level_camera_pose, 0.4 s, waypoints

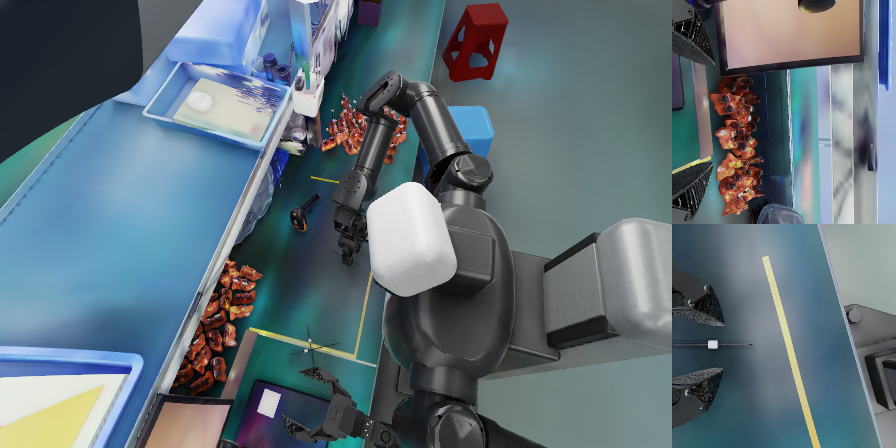R 60 1061 441, 9 99 -6, -49 -1 -87, 43. L -114 891 21, -90 27 35, 37 2 93, 92. Camera 1109, 0 88 47, 100 0 0
R515765360509599494451499413043 L471723255410527535537502593092

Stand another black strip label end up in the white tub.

R516770360509599495452500412044
